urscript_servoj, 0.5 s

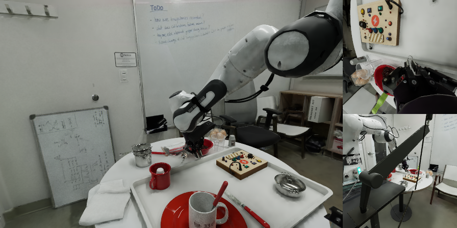R joints 8 80 -1 -50 -21 123 15, 736 25 59, -5 -34 -94, -10 94 -33, 14. Camera 119 489 480, 86 -44 -26, -47 -88 -4
servoj([0.1392, 1.4043, -0.0245, -0.8759, -0.3696, 2.1473, 0.2675])
rq_move(214)

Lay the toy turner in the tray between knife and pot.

servoj([0.1960, 1.4351, -0.0833, -0.8472, -0.4252, 2.1349, 0.2550])
rq_move(254)
